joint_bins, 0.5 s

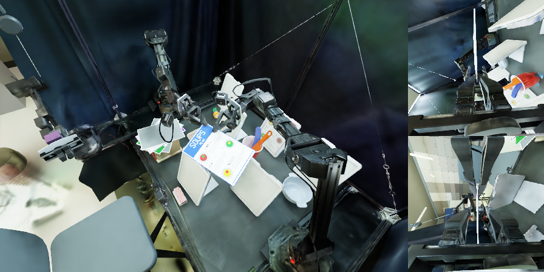R joints -22 26 -21 72 110 -21, -39 -22 305, -96 -5 -26, 25 15 -96, 35. L joints -17 -18 41 124 25 -25, -48 24 312, 7 -99 -14, 26 15 -95, 1. Camera -306 -332 772, 37 53 -77, 82 -58 0

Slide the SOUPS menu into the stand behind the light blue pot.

128 128 129 128 128 127 150 128 128 128 128 128 128 0
